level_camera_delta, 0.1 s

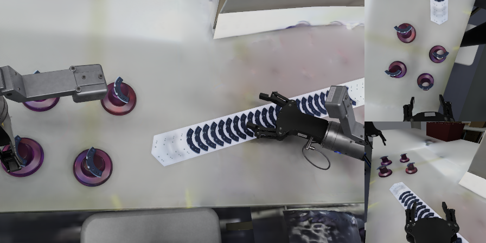R 321 625 255, -80 44 41, 46 1 89, 70. L -146 578 149, 0 100 0, 33 0 -94, 70. Camera 706, 22 92 32, 97 -24 0

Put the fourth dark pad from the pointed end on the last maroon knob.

done
